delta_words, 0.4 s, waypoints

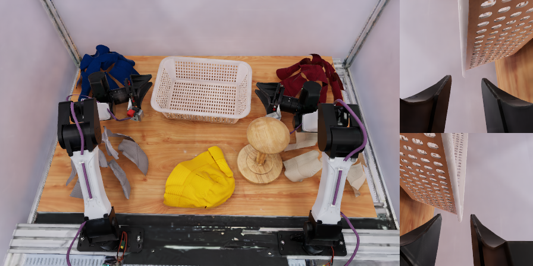R 198 845 678, -94 5 35, -5 -100 2, 37. L -205 848 724, 94 6 32, -5 100 -1, 38. Camera 951, -2 86 51, 100 2 0

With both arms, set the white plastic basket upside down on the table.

R left 14 down 1 away 3 tipaway 0 close 1 L right 11 up 3 tipaway 1 close 6
